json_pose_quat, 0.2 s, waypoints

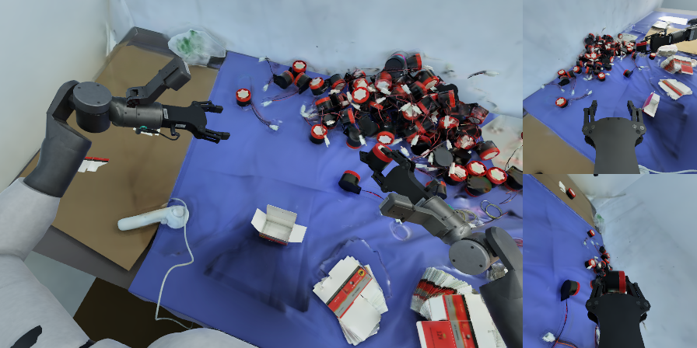R 547 -123 223, 67 72 -15, 43 -22 87, 41. L 494 250 264, 52 -72 -46, -82 -58 -3, 71. Camera 115 14 807, 45 16 -88, 34 -94 0
{"right": {"position": [0.547, -0.123, 0.223], "rotation": [0.085, 0.440, 0.618, 0.646], "gripper": 0.041}, "left": {"position": [0.494, 0.250, 0.264], "rotation": [0.228, 0.756, -0.400, 0.465], "gripper": 0.071}}

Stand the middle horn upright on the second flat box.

{"right": {"position": [0.526, -0.072, 0.233], "rotation": [0.095, 0.322, 0.672, 0.660], "gripper": 0.000}, "left": {"position": [0.476, 0.185, 0.277], "rotation": [0.250, 0.725, -0.467, 0.440], "gripper": 0.072}}
